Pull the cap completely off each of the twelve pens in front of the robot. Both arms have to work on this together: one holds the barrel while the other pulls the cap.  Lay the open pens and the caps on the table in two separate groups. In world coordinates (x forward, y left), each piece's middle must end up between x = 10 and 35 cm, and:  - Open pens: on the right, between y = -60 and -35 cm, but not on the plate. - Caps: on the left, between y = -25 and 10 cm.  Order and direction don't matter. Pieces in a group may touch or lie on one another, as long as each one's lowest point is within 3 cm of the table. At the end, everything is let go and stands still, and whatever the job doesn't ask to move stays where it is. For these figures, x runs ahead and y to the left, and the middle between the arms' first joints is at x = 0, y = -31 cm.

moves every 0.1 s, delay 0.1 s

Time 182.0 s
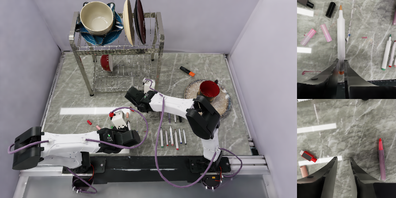C559 R506722375510574567599499486025 L485720328511575566595473515012

R551486510502509501500 L514495510499511525490
R549487510501508501500 L513495510499511525490
R548489512501508500500 L519497513499508518490
R548490514501508500500 L525498517500505511490
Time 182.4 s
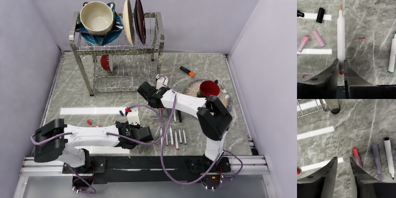C559 R519720379516574566597500477025 L491720331501577564600493506012

R547492515501507500500 L532498520501502505490
R546493517501507500500 L537498522
R544493519501507500500 L541497523
R541492521502506500500 L543497523
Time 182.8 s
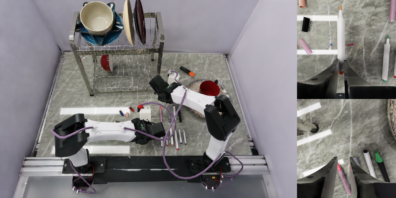C559 R534718386523574564594499467025 L502723336496577563600503503012

R540493521502506500500 L543496524
R540493522502506500500 L544496524
R540493522502506500500 L544496524
R540493523502506500500 L543497523
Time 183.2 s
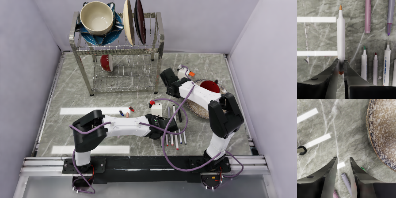C559 R547718394528573562591499459025 L516724343497577564600501503012

R538493525502506500500 L540501522
R536493527503506500500 L537504521
R529494525503505500500 L528513517
R523496521502504499500 L519520513
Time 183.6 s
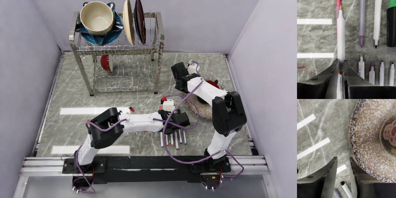C559 R559716402533572561588500452025 L529727349498576564600500503012

R513498512 L508519507
R505498507 L506514505
R502498503 L505505504501500496514
R501498503 L503502503501500496514
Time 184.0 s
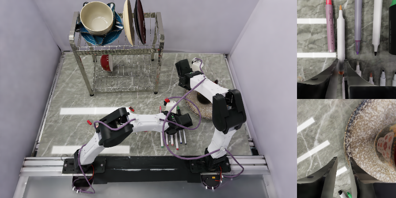C559 R562716404535572560587499451025 L530733350496577564600503502012

R501498503 L500502502500500498513
R501497503 L500499502
R501498502 L500492502
R501498502 L500486502
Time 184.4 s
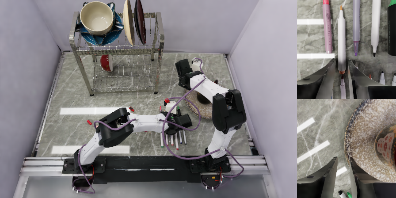C559 R562716405535571561587500451025 L530734350497577564600502502025

L500479502
L499474502
L501470503
L502468503500499496500
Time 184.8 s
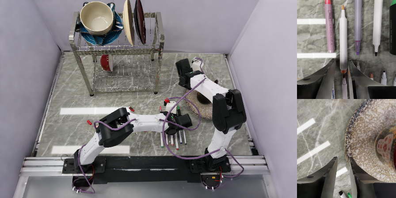C559 R562716405535571561587500451025 L529734350496577564600504502025

L502468503501499496500
L502467503501499495500
L503466503501499495500
L504464503501499494500
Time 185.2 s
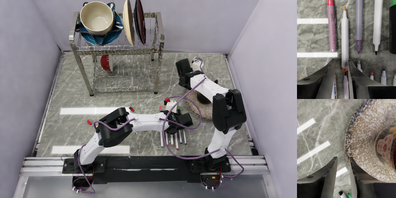C559 R562716405535571561587500451025 L529732350495577563600505502025

L504464503501499494500
L503468503501499494500
L503471503501499495500
L503474503501499495500
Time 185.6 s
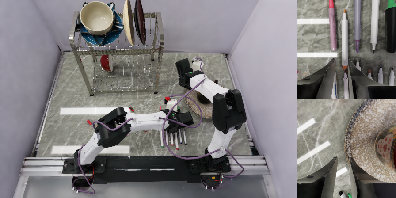C559 R562716405535571561587500451025 L529729350495577563600505502025

L504475503501499495500
L504476503501499495500
L504477503501499495500
L504479503501499495500
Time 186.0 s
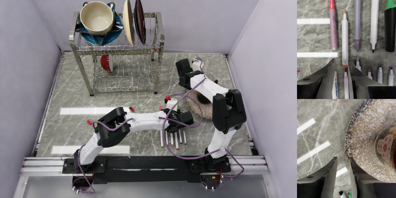C559 R562716405535571561587500451025 L529727350495577563600505502025

L502484502501499495500
L501493501
hold
L499507499
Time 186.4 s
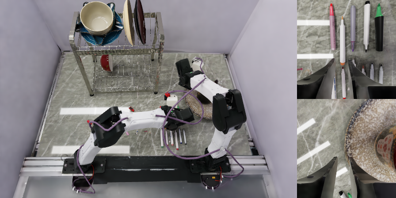C559 R562716405535571561587500451025 L530721351499576565600500502025

L499508499
L499508499
L499507498
L499507499
L499507499
L500506499
L501504499
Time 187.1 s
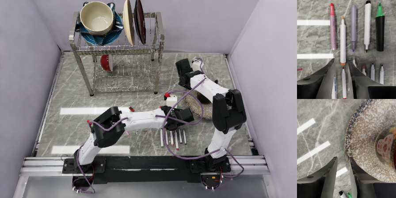C559 R562716405535571561587500451025 L530721351498576565600500502025

L501503499
L500503499
R500501503498496500535 L500503499
R500502507497493500535 L500503499
